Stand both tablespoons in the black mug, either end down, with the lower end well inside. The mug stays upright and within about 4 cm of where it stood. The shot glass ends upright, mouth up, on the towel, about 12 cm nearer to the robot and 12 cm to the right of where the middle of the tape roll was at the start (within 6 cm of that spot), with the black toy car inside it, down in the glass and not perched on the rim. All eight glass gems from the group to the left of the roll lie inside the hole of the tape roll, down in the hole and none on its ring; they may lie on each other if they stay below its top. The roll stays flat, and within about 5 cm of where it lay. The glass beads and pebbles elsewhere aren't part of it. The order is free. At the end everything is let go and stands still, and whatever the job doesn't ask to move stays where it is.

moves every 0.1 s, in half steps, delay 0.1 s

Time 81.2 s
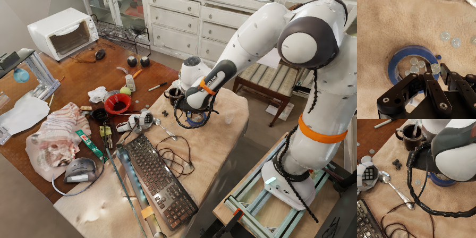C552 R516711415502600501402501521019e581565364

R552490517498478504490
R538502507498474504490
R526502499498476504490
R518510496498474504490
R512516496498472504490
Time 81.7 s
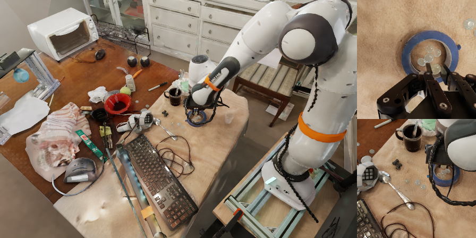C552 R524714420502600501400502507019e582565366

R508512494498476504490
R506512494498476504490
R504508494498476504490
R502506496500476504490
R502502496500480504490
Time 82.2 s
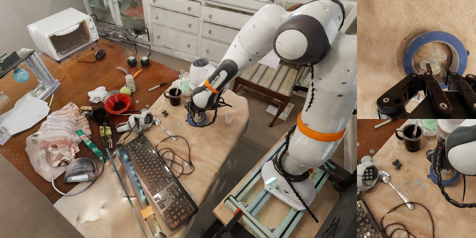C552 R524718419502600500400502494019e581567368

R502502498500484504490
R502504498500488504490
R502502498500492504490
R502498498500494504490
R502494498500494502490
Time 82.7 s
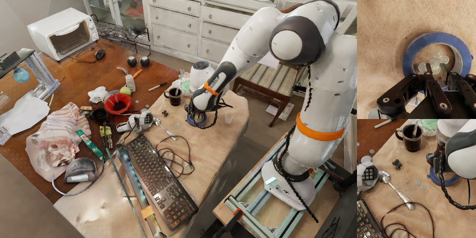C552 R524721419502600501400502491019e580568370

R502492498500494502490
R502492498500494502490
R502492498500494502490
R502492498500494502490
R502492498
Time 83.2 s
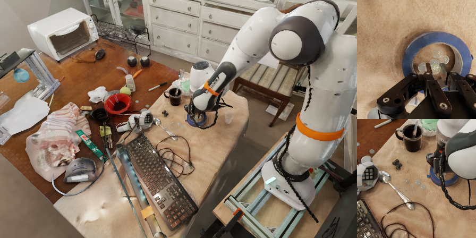C552 R524721419501600501401501489019e580568370

R504492498
R504492496
R504494496
R504494496
R504494496
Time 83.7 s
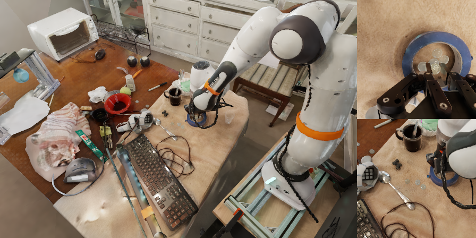C552 R524721419501600501401501487019e580568370

R504494496
R504494498
R502494498
R500496500
R498496502
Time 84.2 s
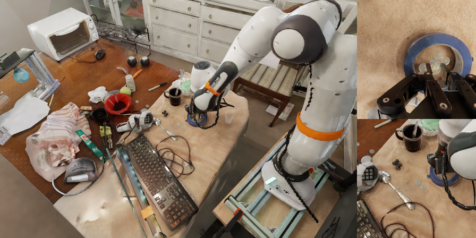C552 R525720419501600501401501487019e581567370

hold
hold
hold
hold
R500500500498500500514
R500500500498500500514
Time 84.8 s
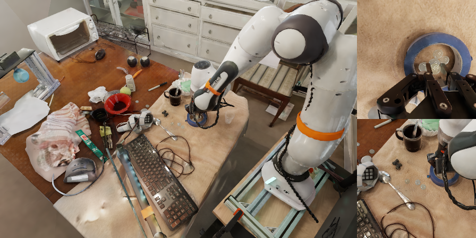C552 R525720419500600501401501487019e581567369

R500500500498500500514
R500500500498500500507
R500488496
R500476490
R500452486498492500500
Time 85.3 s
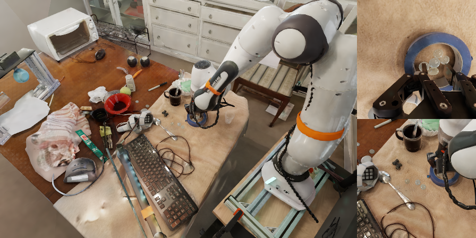C552 R525719419500600501401500487033e582566368

R502432482498484500500
R479428477498478500500
R457432471498474500500
R431454466498476500500
R413478466498476500500
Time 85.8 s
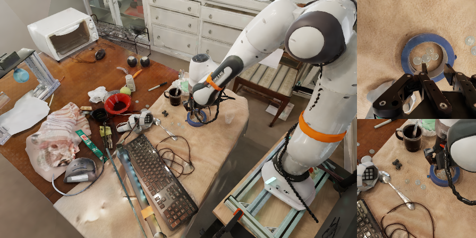C552 R520708416500600501403500474033e585563364

R413496472498480500500
R409506474498480498500
R405516478498480498500
R408520484498480498500
R406532486498478498500
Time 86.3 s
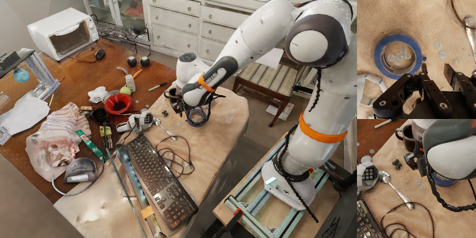C552 R504705409499600501408499462033e581564363

R408542488498476496500
R424544492500480496500
R444556497500478496500
R462562501500476496500
R476552505500480496500
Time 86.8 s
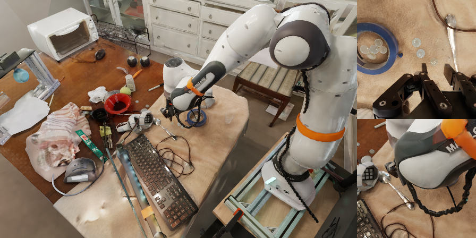C552 R494710406499600500414499450033e575569366

R482548508500478498500
R482544510500476500500
R484544510502472500500
R484544510502472502500
R484538508502478502500
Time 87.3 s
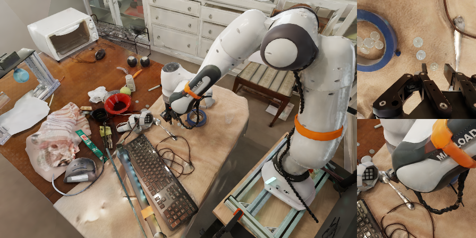C552 R493715407501600500422501438033e572572369

R484536508500486502500
R484534508500494502500
R484534508
R484534508
R484534508
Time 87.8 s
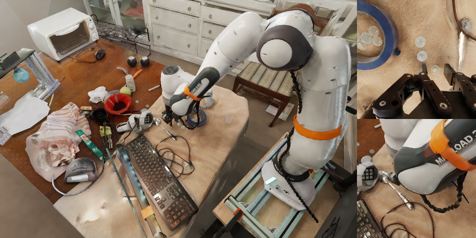C552 R493718406501600499425500434033e570573370

R484532508
R484528510
R486524510
R486522510
R486520510
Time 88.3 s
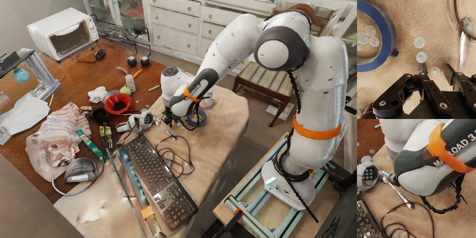C552 R493720406501600499425500434033e569575371

R488520510
R490518508
R494514506
R496514504
R496514504
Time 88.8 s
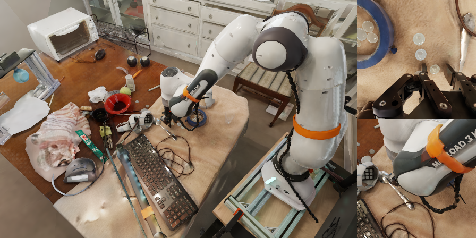C552 R492721407500600500426500433033e569575371

R498514502
R498514502
R498514502
R498514502
R498514502502502500467
R498514502502502500467
R498514500500502500470
R498516494500502500479
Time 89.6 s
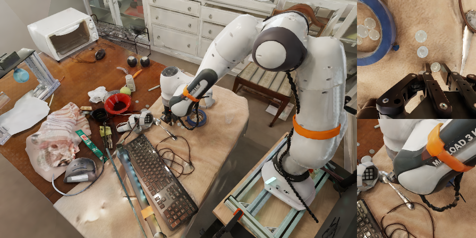C552 R492720409500600501426501433016e569575371

R498516490498502500484
R498516490498502500484
R498504490498502500484
R498490490
R498464490
R498436490
R522418495
R552408499
R586422502
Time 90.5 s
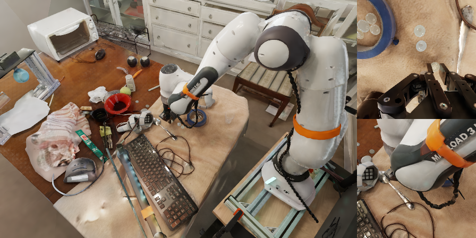C552 R490715410499600502426500433016e571573371

R610444499
R614464493
R616474489
R612478491
R602478490
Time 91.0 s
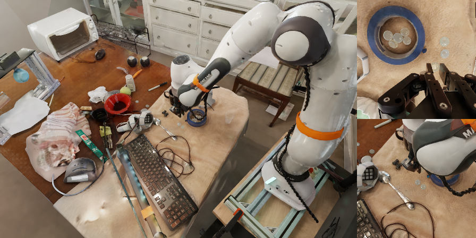C552 R507711415501600501426501433016e580567368

R604480495
R604482497
R592482496
R574496492
R554508487
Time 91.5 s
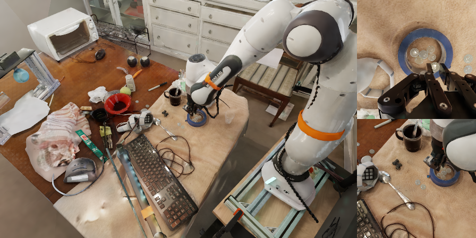C552 R522711417501600500426501433016e585564367

R536506483
R524512483
R516516486
R512514488
R510516490
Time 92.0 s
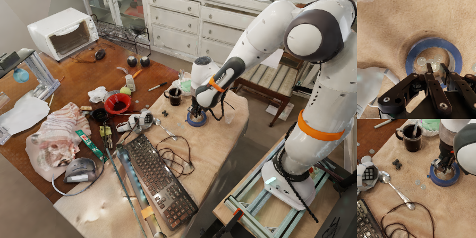C552 R525715416500600500426500433016e586564367

R510516492
R508516492
R508512492
R508512494
R508512494
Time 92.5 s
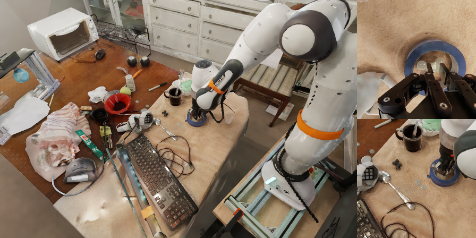C552 R525718416500600499425499434016e584566370

R508512496
R506506494
R506502494
R504496496
R504494496
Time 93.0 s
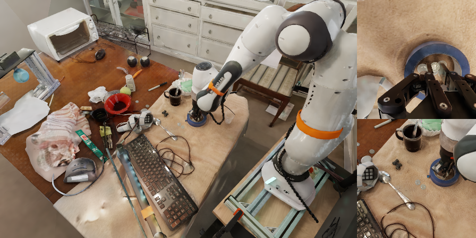C552 R526721416500600499425499433016e583567371

R504494496
R504494496
R504494496
R504494496
R504494496
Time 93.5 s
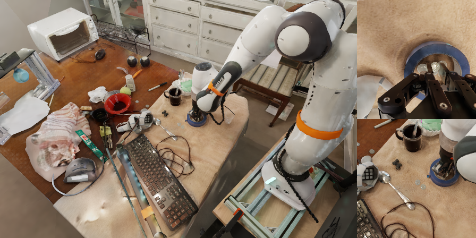C552 R526721416500600500426500433016e583567371

R504494496
R504494496
R506494496
R504494496
R504494498
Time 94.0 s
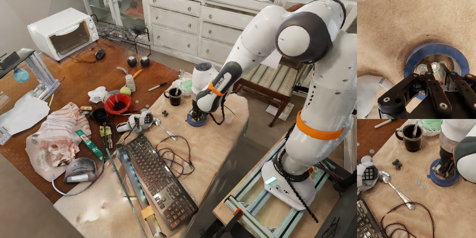C552 R526720415500600500426500433016e583566370

R502496498
hold
hold
hold
hold
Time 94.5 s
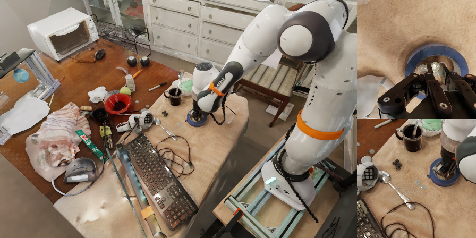C552 R526720415500600500426500433016e584566369

hold
R498502500500500500518
R498502500500500500518
R498502500500500500518
R498502502500500500510
R496490504
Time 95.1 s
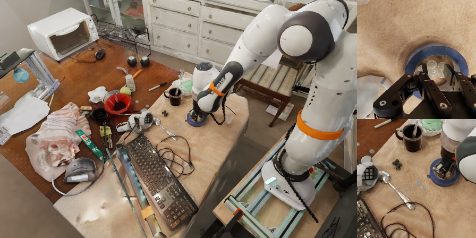C552 R526720415500600500426500433033e584566369

R492480508
R490456510
R488432512
R466428497
R442430481
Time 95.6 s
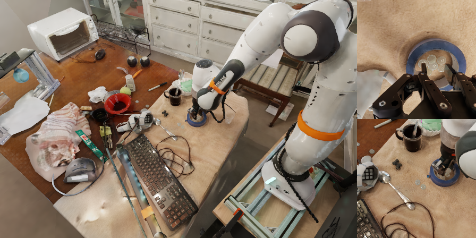C552 R525714417500600502426501433034e585564367

R449450477
R437472468
R427490464
R423500464
R413514464
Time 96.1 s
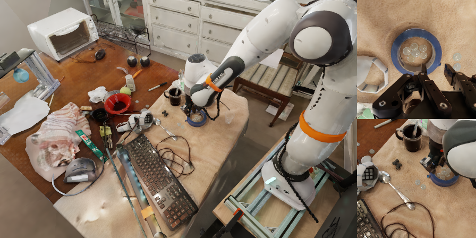C552 R514707412499600502426501433034e585563363

R411528466
R425536474
R444550487
R464558497
R478548505
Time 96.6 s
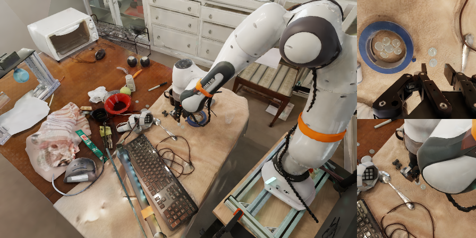C552 R503710405499600501426500433034e579566364

R484544510
R486540512
R486538512
R488538512
R486532512
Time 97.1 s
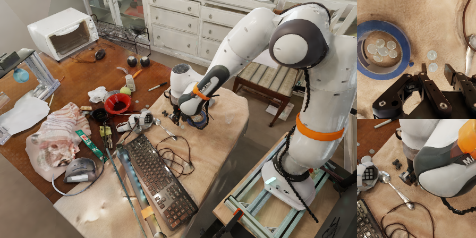C552 R502716405500600500426500433034e576569367

R486530510
R486530510
R488530510
R488530510
R488528510
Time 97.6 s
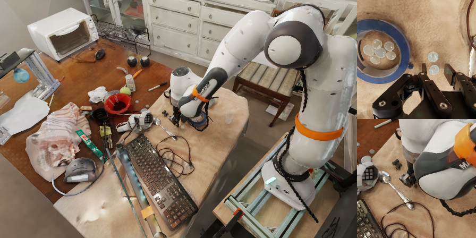C552 R502719405500600500426500433034e574570369

R488526510
R488522510
R488518510
R488516510
R488514510
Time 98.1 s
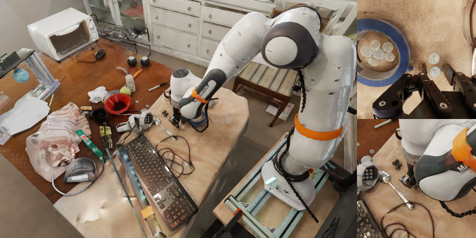C552 R502721406500600500426500433034e573571369

R490514508
R494514506
R496514506
R496514504
R496514504
R496514504500500500466
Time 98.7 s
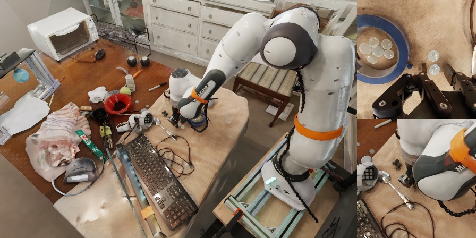C552 R501721406500600500426500433034e573572369

R498514504500500500466
R498514502500500500469
R498516498498500500478
R496516496498500500483
R496514496498500500483
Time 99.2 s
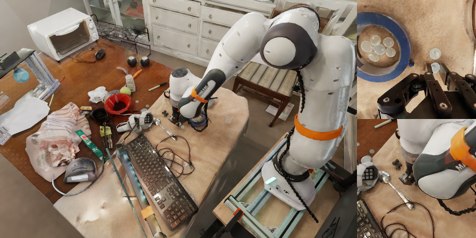C552 R501720407500600501425500433017e573571369

R496502496498500500483
R498492496
R498464496
R498436494
R520420502
R546408509
R576426520
R599448524
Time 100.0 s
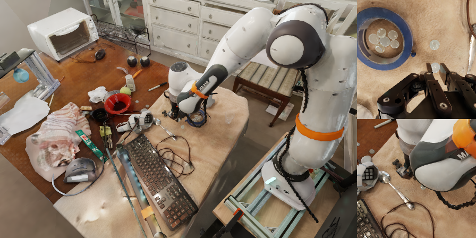C552 R501713410499600503425501434017e576569367

R602470518494496498490
R604484517494496498490
R600490516494496500490
R584490512
R566502506
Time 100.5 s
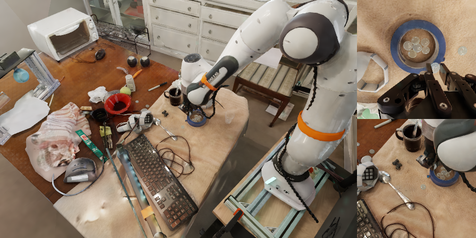C552 R517710418501600501424502435017e583565367

R548512499
R530510493
R520516488
R512522490
R510520492
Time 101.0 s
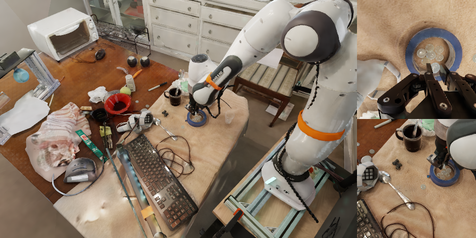C552 R522713419501600501424501435017e584565368

R508522492
R508520494
R508520494
R508516496
R508516496
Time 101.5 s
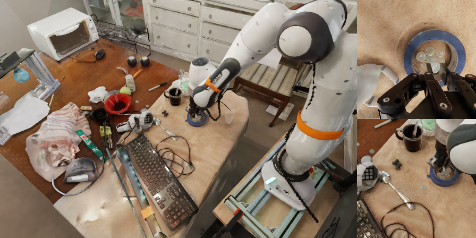C552 R522717419500600500424500435017e583566370

R506516496
R506514496
R506510498
R504506498
R504500498
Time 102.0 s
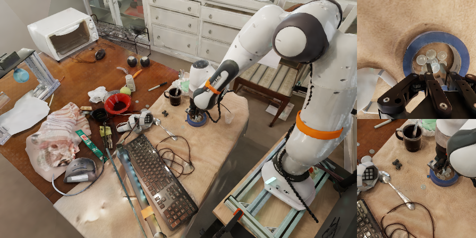C552 R523720419500600500424500435017e582567371

R504498498500494500490
R504498498500494500490
R504498500
R504498500
R504498498
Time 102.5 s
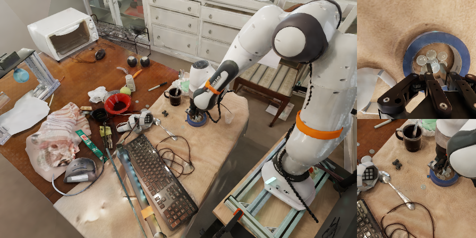C552 R523720419500600500425500434017e582568371

R502498498
R502498498
R502498498
R502498498
R502498498
R502498498
R502498498
R502498498
R502498498
R502496498
R502496498
R500496498
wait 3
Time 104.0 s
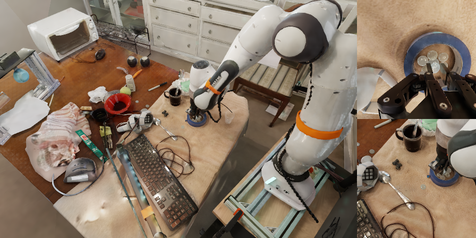C552 R523720419500600500426500433017e582567371

hold
R500500500500500500517
R500500500500500500517
R500500500500500500517
R500500500500500500509
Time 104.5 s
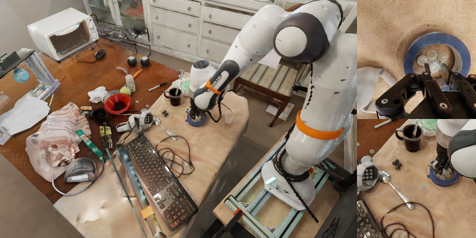C552 R523720419500600500426500433028e582567371

R502488496
R506478492
R508454488
R510432486
R489428470
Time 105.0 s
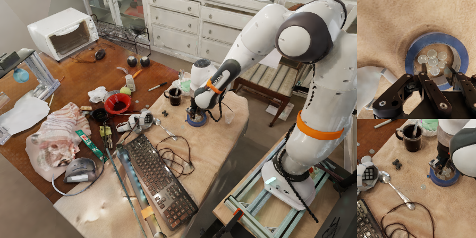C552 R524716418499600501425500434033e584565368

R467430455
R445454441
R432476432
R435494438
R435516444498504496500
